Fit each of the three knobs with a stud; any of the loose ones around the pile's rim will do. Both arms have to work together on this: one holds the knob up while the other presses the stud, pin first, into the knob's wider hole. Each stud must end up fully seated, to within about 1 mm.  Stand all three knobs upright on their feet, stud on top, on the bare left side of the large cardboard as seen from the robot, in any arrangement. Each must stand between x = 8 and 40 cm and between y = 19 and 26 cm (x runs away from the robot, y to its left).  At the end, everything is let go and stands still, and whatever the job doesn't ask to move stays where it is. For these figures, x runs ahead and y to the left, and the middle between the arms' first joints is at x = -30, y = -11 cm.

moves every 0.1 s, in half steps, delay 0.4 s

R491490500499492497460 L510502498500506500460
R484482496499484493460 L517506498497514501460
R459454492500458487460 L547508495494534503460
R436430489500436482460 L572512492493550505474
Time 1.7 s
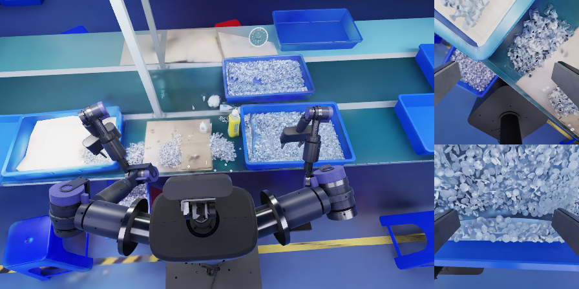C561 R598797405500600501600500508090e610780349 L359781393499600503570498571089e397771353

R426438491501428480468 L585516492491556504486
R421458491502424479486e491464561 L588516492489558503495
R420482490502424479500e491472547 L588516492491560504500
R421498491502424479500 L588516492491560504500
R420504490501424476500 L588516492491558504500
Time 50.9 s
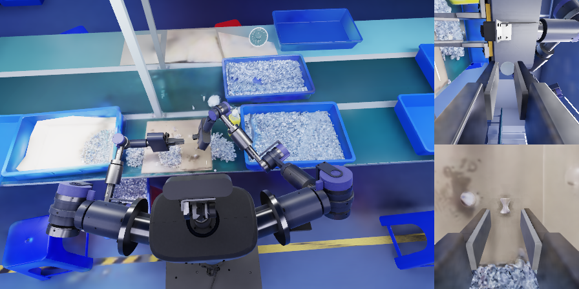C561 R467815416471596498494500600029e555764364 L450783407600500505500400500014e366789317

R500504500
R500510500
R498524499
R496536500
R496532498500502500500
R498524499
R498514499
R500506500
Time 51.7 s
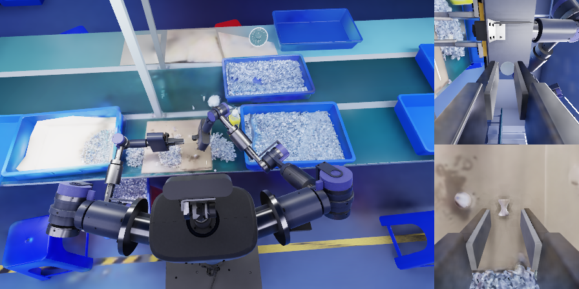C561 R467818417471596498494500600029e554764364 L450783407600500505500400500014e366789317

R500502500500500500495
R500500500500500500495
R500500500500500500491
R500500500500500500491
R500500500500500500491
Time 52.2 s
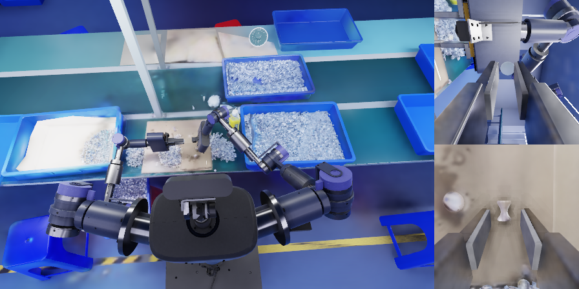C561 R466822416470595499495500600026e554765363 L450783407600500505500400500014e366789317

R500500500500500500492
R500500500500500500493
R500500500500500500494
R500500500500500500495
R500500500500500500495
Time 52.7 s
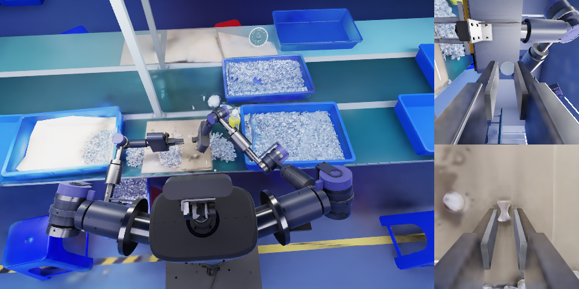C561 R466822416470595499495500600014e554765363 L450783407600500505500400500014e366789317

R500500500500500500506
hold
hold
hold
hold
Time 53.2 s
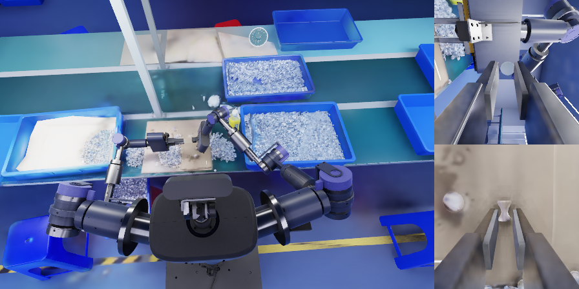C561 R466822416470595499495500600014e554765363 L450783407600500505500400500014e366789317

R500488500 L504500500
R500476500 L506500501
R504440497 L515500501
R505406494 L524500501
R510392489 L527500500
R515390483 L527500500
R519394481 L529500501
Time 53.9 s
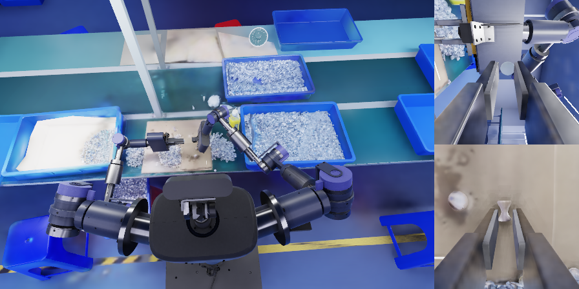C561 R467814415471596498495500600014e554764364 L452783408600500505500400500014e367789317

R519396481 L528500503
R514428487 L518500500
R508460493 L509500500
R504482497 L504500500
R500496500
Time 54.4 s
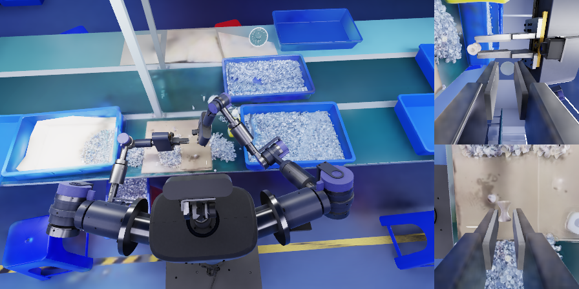C561 R471788411471596498495500600014e553760368 L458783408600500505500400500014e370789318

R500500500
hold
L504500502
L507502504
L518502505
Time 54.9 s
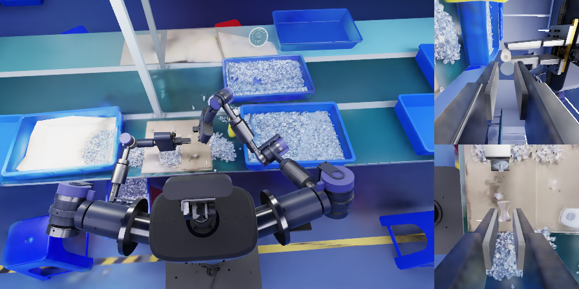C561 R472783410471596498494500600014e552757370 L460783408600500505500400500014e372789318

L526502507
L529500504
L528498503
L517500502
L509500500
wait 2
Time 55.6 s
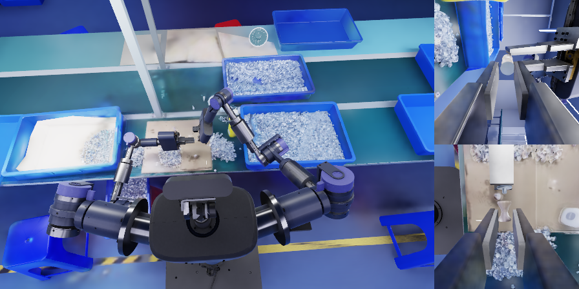C561 R472783410471596498495500600014e552757370 L466783409600500505500400500014e374789319

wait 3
L502500501
L504500500
L504500500
L504500500
L504500500
L504500500
L504500500
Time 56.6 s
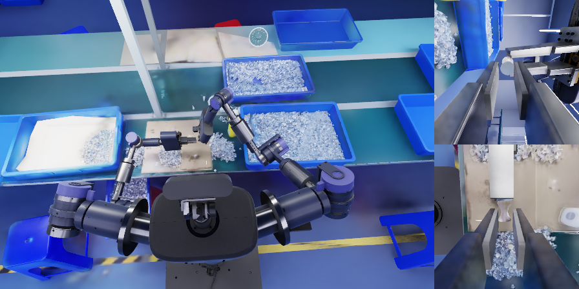C561 R472783410471596498495500600014e552757370 L467784409600500505500400500014e376789320

hold
L504500502
L504500502
L504498500
L504498500e491498504
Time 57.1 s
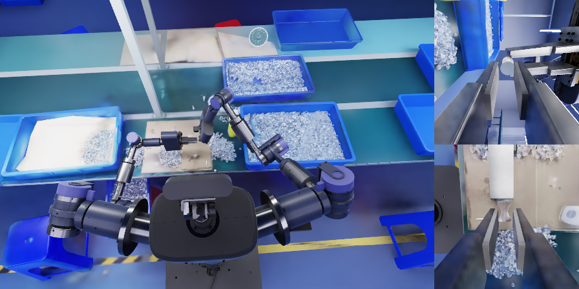C561 R473783410472596498495500600014e552757370 L468784409600500505500400500014e376789320

L504500500e491498504
L500500500
L500500500
hold
hold
R498500499499498502514
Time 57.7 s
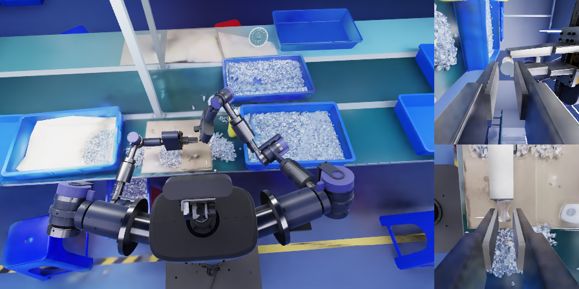C561 R473784410472596498496501600014e552757370 L469784410600500505500400500014e375789320

R498500499499498502513
R498500499500500500505
hold
hold
hold
R507500499 L487500500499500506500
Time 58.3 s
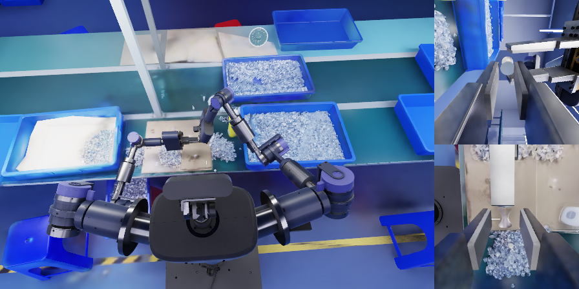C561 R472783410471596498495501600027e553758370 L469784410600500505500400500014e375789320

R517500498 L472502501501500512500
R537506490501498494500 L438512502500500530500
R552514482500498487500 L408520504498500546500
R547524470502498479500 L399530504499500554500
R537530463503498472500 L402538503498500555500e436476532
R528536456504496466495 L402540506499500558500e448474539
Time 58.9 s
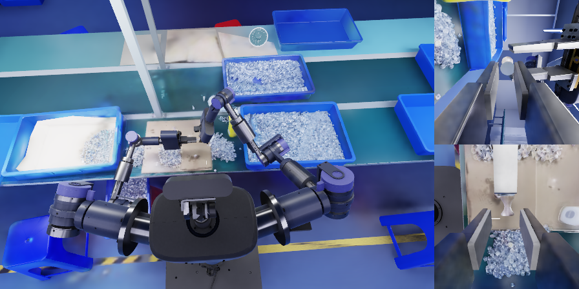C561 R475783409472596498494500600027e553758369 L463784410599511505511401501014e369787322

R522538453503494463495 L404536507499500558500
R521538450503494463491 L402536506497500557500
R520538452505496464491 L401536507498500555500
R519538451506496463491 L400536506500502556500
R520536452503496463494 L402534506498500555500e486470544
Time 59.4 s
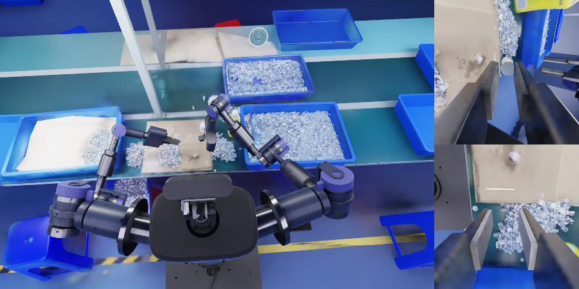C561 R485792399498600500490500600024e552760367 L437794410581559504559419504014e352781330

R520540454502494465500 L402534506497500557500e496472543
R517544459504496466500 L405534505497500557500
R510552472503496472500 L418542507498500551500
R507560483502496479500 L428554508497500548500
R504552493503498486500 L456558506498500538500
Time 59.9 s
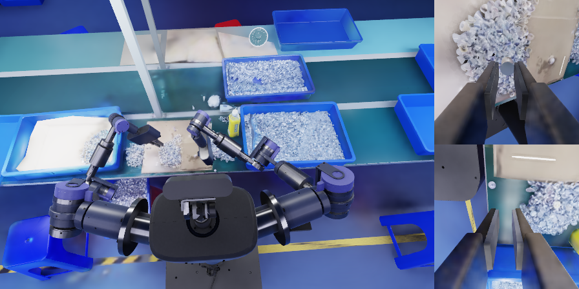C561 R492803385534594505486500599012e543759362 L409805411535594501593465505014e343772342

R501544494501498489500 L477556506500500527500
R501526498501500494500 L489538503500500513500e521508499
R500512500 L496518503499500506500e515508497
R500504500 L499506502
hold
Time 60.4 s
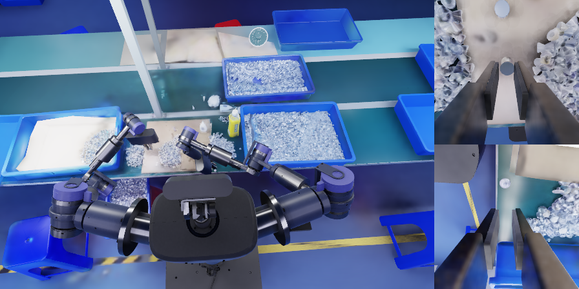C561 R493815382548587507484501599012e539759357 L396817413502600500600498505014e344768348

hold
hold
L500502500
L500504500
hold
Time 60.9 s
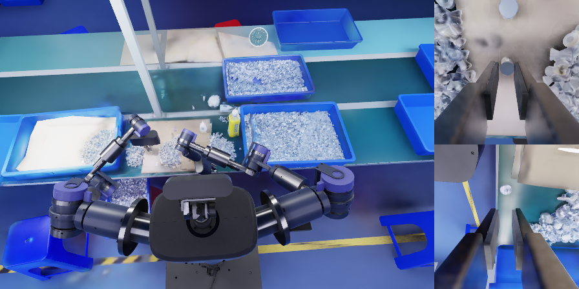C561 R493817382549587507484501599012e538759356 L395820414499600500600501505014e346769348

L500504500
L500504500
L500500500
hold
hold
hold
L500502500500500500514
L500502500500500500512
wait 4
R500506500 L500486500
R500512500 L500474500
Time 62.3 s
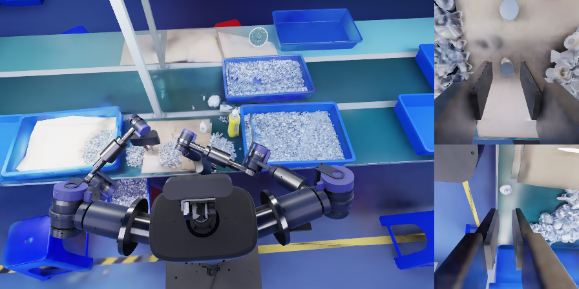C561 R493817382549587507484501599012e538760356 L395820413499600500600501505027e347768349

R500516500 L511450513502498501500
R500518500 L521430524504494500500
R500520500 L548448554511490501500
R502520501 L568474578514486503500
R502516501 L580488589517482502500e588486543
R500512500 L583494595517482502500e594484540
R500510500 L587496593517482502500
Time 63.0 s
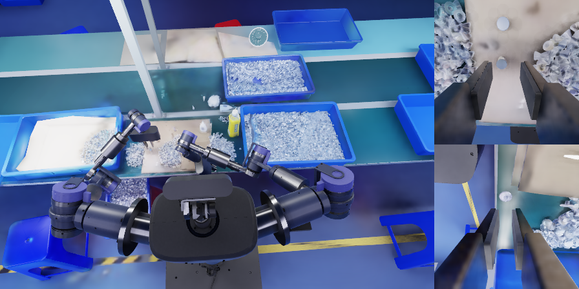C561 R493821382549587507484501599012e538760355 L400809419498600503599501510027e353766355

R500510500 L584494593517482502500
R500506500 L570514577514486503500
R500506500 L556532561512488504500
R500504500 L531534532506494501500
R501504498 L514524512
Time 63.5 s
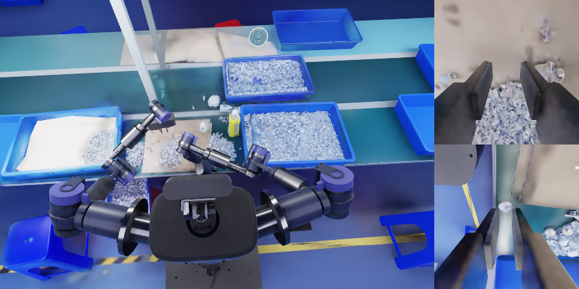C561 R493824382549587507484501599012e538761354 L421808443494598518596501527027e372761365

L501514503
L500504500
hold
hold
R499500502 L500504500500492500500
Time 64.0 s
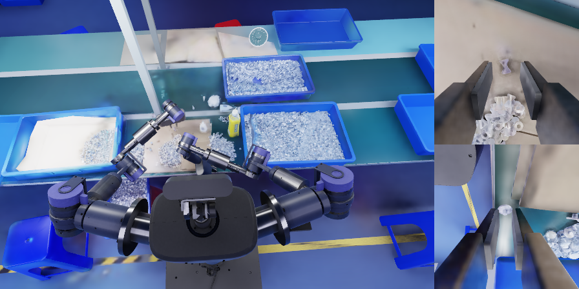C561 R493825382549587508485500599012e538761354 L428814452492597523595500532027e382757368

R500498500 L500508500500488500500
L499518502500476500500
L499528502500464500500
L500530500500472500500
L502528501500482500500
L500524500500488500500
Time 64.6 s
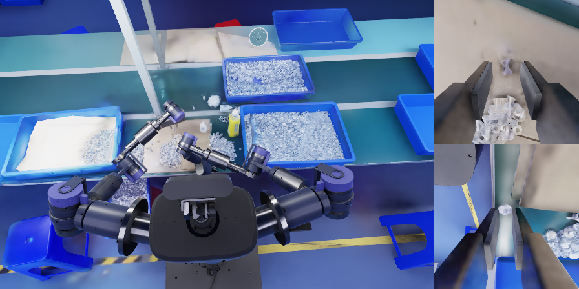C561 R493825382549587508485500599012e538761354 L428817451489597521589500546027e384758367

L501518498500494500500
L500510500
hold
R500500500500500500495 L500502500500500500495
R500500500500500500495 L500500500500500500495
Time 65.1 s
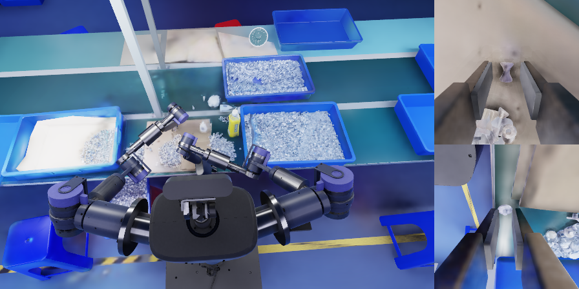C561 R493825382549587508485500599012e538761354 L428823452486597520582500557027e388758367

R500502500500500500495 L500500500500500500493
R500500500500500500495 L500500500500500500493
L500500500500500500493
L500500500500500500493
L500500500500500500494
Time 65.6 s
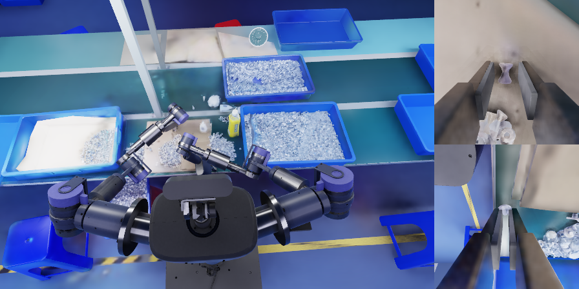C561 R493825382549587508484500599004e538761354 L428823452486597520582500557020e388758367

R500502500500500500507 L500500500500500500494
L500500500500500500495
L500500500500500500495
L500500500500500500507
hold
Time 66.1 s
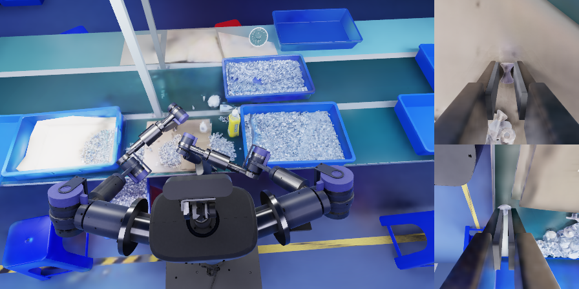C561 R493825382549587508484500599005e538761354 L428823452486597520582500557014e388758367

hold
hold
hold
hold
R500494500499500502500 L500488500
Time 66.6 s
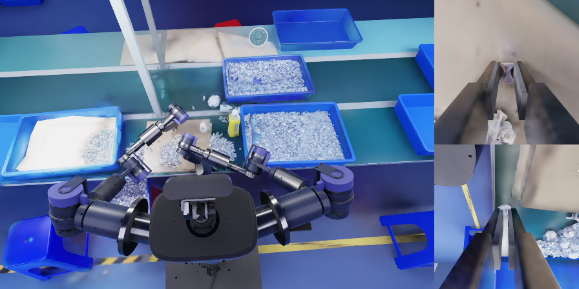C561 R493825382549587508484500599005e539762354 L428823452486597520582500557014e388758367

R500490500499500506500 L500474500
R500478500497500514500 L505448496500508500500
R501466503498502521500 L512426490500516500500
R503462506499502524500 L527446478500542500500
R505462507497502523500 L541472465500564500500
R509462509497502523500 L546492454500576500500
R510462512499502524500 L548500451500580500500e477528475
R512464515497502523500 L551504450500582500500e483526476
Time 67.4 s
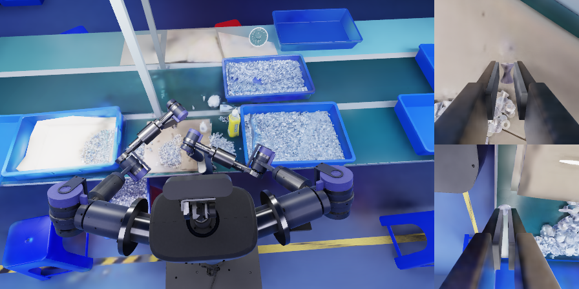C561 R492818382536593506484499599005e545765357 L431810450490597522591500542014e386758367

R513464518497502523500 L551504450500582500500
R514464521497502523500 L551504450500582500500
R517466520497502523500e548508516 L551502450498582499500
R517466520497502523500e546508515 L551502450498582499500
R518464523497502523500 L551500450500580500500e504498502
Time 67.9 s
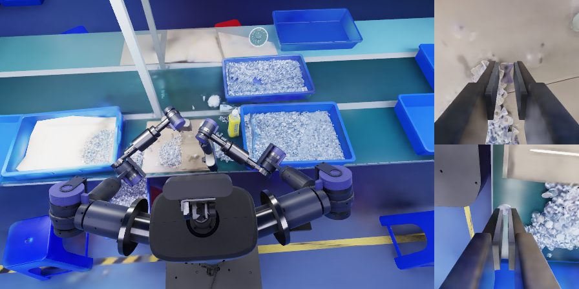C561 R494808386514599503486499599005e557769360 L445810437507597523595501467014e380762364

R516464522499502524500 L551502450500580500500e512496504
R516466522500502522500 L553502451498580499500
R516466522498502521500 L543518461500566500500
R516466522498500521500 L534534470500550500500
R514474516498500517500 L518546482500528500500
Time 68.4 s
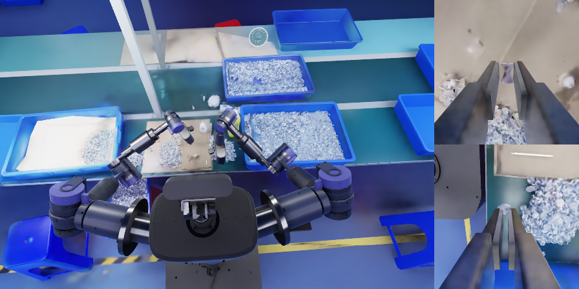C561 R498799391493600500488499599005e567771363 L458811423521597511543500410014e377762364

R511480513497502514500 L508550493500510500500
R505488507498502508500 L502534496e508516484
R503494504 L501516498e506512488
L500508500
hold
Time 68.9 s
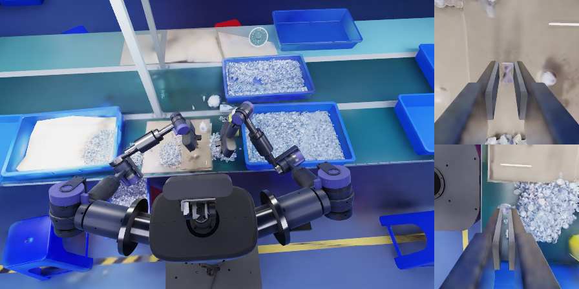C561 R502791395475597498489499599005e574773363 L466819417524597502506500400014e379761365

hold
hold
L500500500500500500514
L500500500500500500506
hold
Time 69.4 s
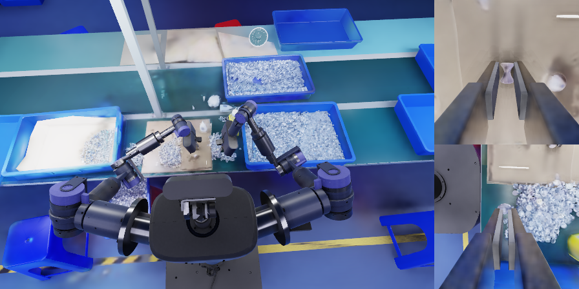C561 R502790396474597498489499599005e575773363 L466821417524597502505500400014e380762363

hold
hold
hold
hold
R495498502500500504500 L501484498
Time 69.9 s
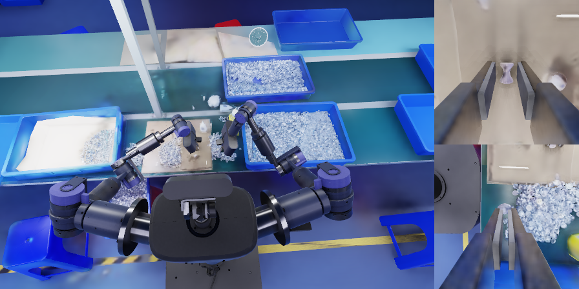C561 R502790396474597498489499599005e575773363 L466821417523597502505500400020e380762363

R492496503500500509500 L501470498
R478488504500500518500 L497436496494494495500
R467484508498502526500 L494406495488488489500
R462482507495502531500 L487414486471472474500
R461480507495502531500 L480432474457456462500
R460480508495502531500 L474446468448450457500e464548452
R460480508497500532500 L474450468445448453500e470558437
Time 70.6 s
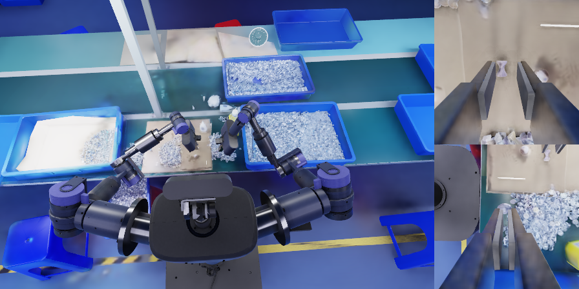C561 R497788397462593498490498599005e576775360 L465810415527596498509495401020e378763363

R461480507498502530500 L473452470445446453500
R461482507496502529500 L473452466445446453500
R460484504496502529500 L472452467445446453500
R458484503497502528500 L472452467444446453500
R456486502496502525500 L474454468445448453500
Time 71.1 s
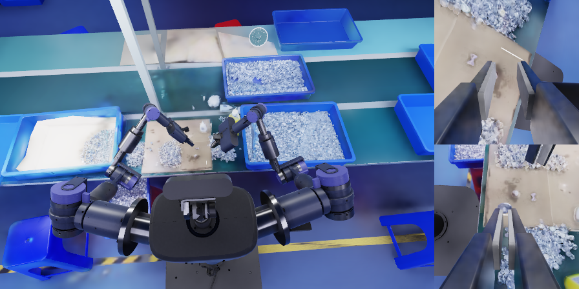C561 R486781399435576496492498600005e577779352 L459792407571567480540437433020e370773349

R456488502496502525500 L477456470448450453500e535556358
R458490498497500523500 L513464480460464452500e566542381
R459492497496500521500 L548472486474476450500
R471494499497500514500 L548480494487488464500
R483498498498500508500 L533494497494496481500
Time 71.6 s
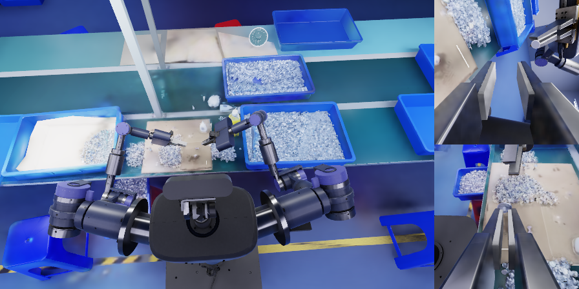C561 R476778401420559496494499600005e575782345 L453780400596527496526405486020e369786325

R494500499 L518496500499500493500
L504496500e493500501
Le488500501
hold
hold
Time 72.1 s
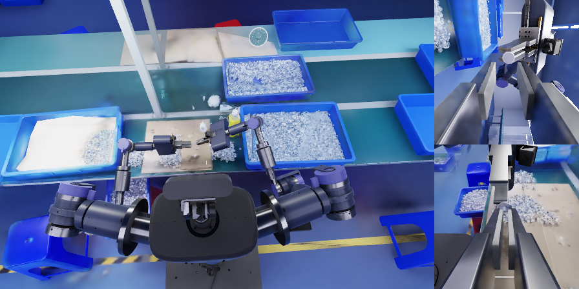C561 R469776400414550495494500600005e572784340 L462775398600501505501400500020e381791309

hold
R499500502500500500509 L504500500
L508502502
L516502504
L521502507
L521502504e486498506
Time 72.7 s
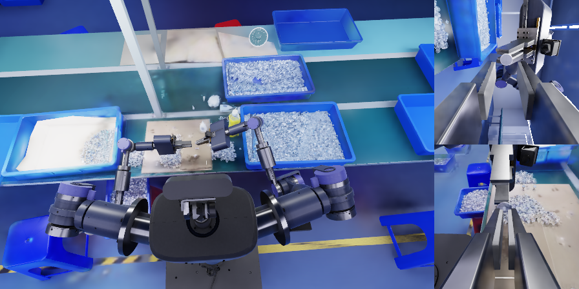C561 R469777400414550494494500600005e572784340 L462775399600500505501400499020e380791310

L516502504e479500505
L508500502
hold
hold
hold
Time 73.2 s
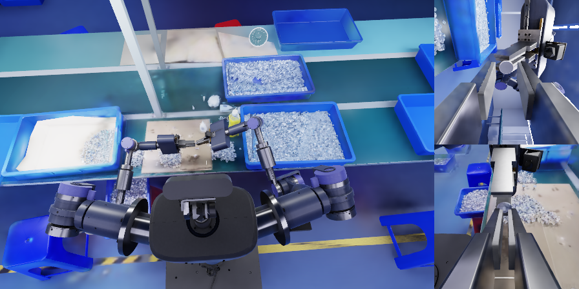C561 R469777400414550494494500600005e572784340 L467775400600500505500400499020e380791311

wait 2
L500500500500500500495
L500500500500500500495
L500500500500500500491
L500500500500500500495
L500500500500500500493
L500500500500500500495
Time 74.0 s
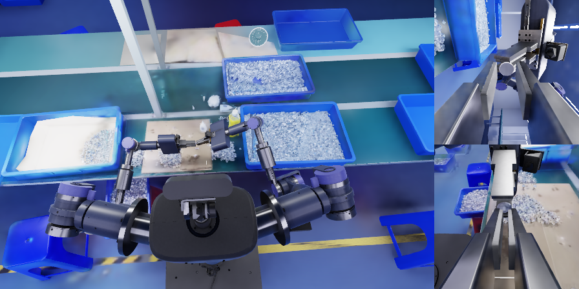C561 R469777400414550495494500600005e572784340 L467775400600500505500400499017e379791311

L500500500500500500493
L500500500500500500505
hold
hold
hold
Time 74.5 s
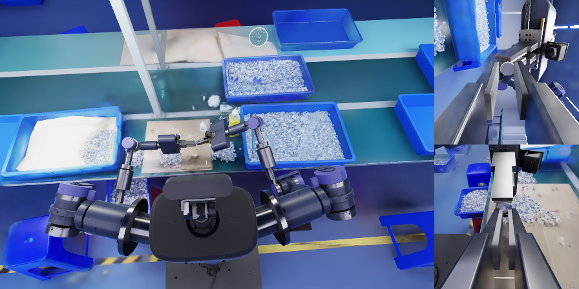C561 R469777400413550495494500600005e572784340 L467775400600500505501400499014e379791311

hold
hold
R500500500500500500514
R501500498500500500510
hold
hold
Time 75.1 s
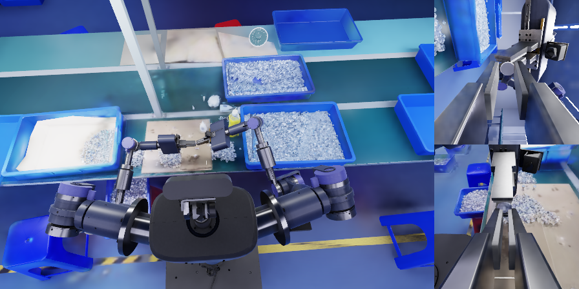C561 R469777400413550495494500600005e572784340 L467775400600500505500400499014e379791311

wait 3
R511502501 L496502503
R522502505 L491504504
R539518516500500491500 L479510510
R551534527502500483500 L469514516
R523560542503500463500 L464514517
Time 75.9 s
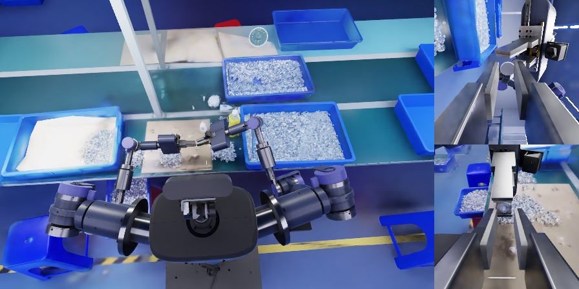C561 R469776400413549494494501600016e573784341 L467776400600500505501400499014e379791311

R489582551504502448500 L461514518e470496514
R470588554504500444513 L461516518e472496515
R464594551504500441513 L461518518
R464590535504498444500 L463516519
R465590520504498448500 L463514519
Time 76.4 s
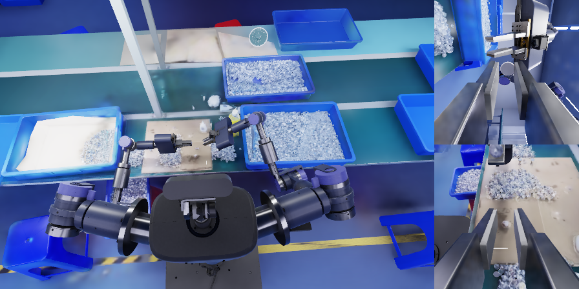C561 R476789408428570496495500600016e572779349 L460779403600500505501400500014e375791313

R475562509502500465500 L476510512
R486532502502500483500 L486504506
R494514499501500494500 L495502502
R498504499
hold
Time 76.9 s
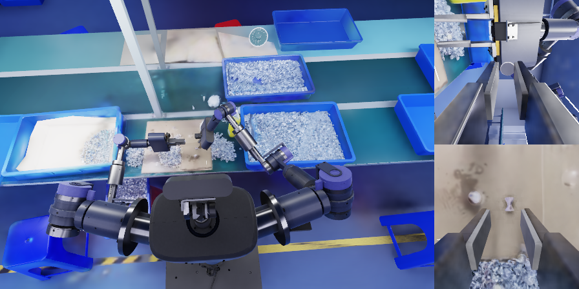C561 R468813415468595497494501600029e558766363 L450783407600501505501400500014e370790317

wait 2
R500506500500498500500
R499512502
R499524502500494500500
R497534501500492500500
R497530501500494500500
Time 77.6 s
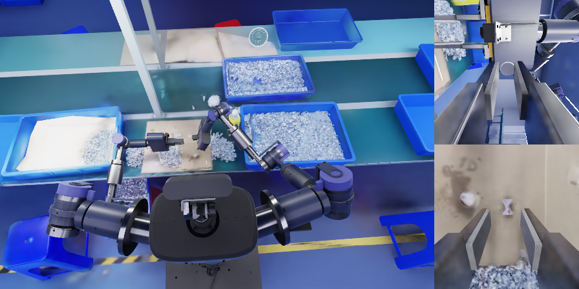C561 R467815416470595498494500600029e555764364 L450784407600501505501400500014e369789317

R499524502500496500500
R500514500
R500506500
R500502500500498500495
R500500500500498500495
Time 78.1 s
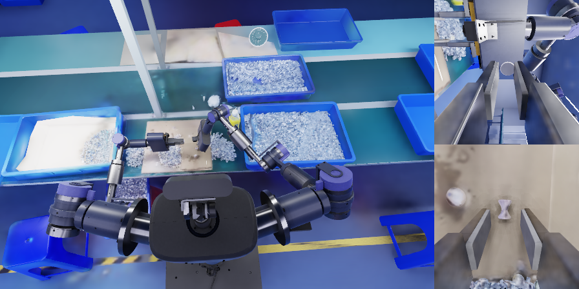C561 R467821417470595497489500599029e555764364 L450784407600501505501400500014e369789317

R498500499500500500491
R500500500500500500491
R500500500500500500491
R500500500500500500492
R500500500500500500493
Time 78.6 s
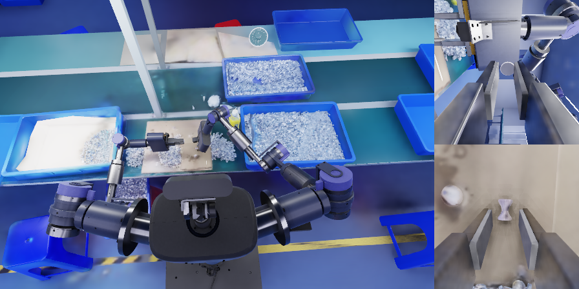C561 R467822417470595496489500599021e555764364 L450784407600501505501400500014e369789317

R500500500500500500494
R500500500500500500495
R500500500500500500495
R500500500500500500506
hold
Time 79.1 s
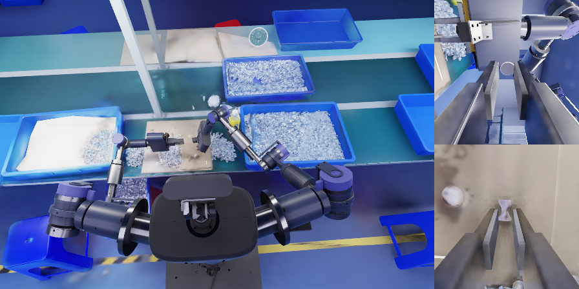C561 R467822417470595496489500599013e555764364 L450784407600501505501400500014e369789317

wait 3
R500488500 L502500501
R500474500 L506500501
R504438497 L515498501
R505408494 L524500501
R508392489500504500500 L529500501
